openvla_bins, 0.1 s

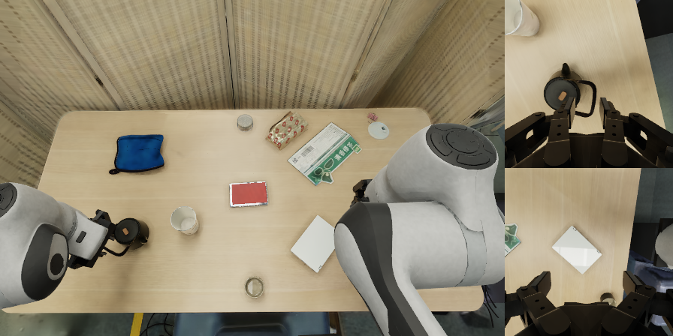R 226 125 596, 1 46 89, 7 89 -46, 85. L -367 189 704, 2 42 91, -34 85 -39, 31. Camera 895, -1 -43 -90

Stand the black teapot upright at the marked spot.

128 128 128 128 128 128 255 125 129 132 128 129 131 92
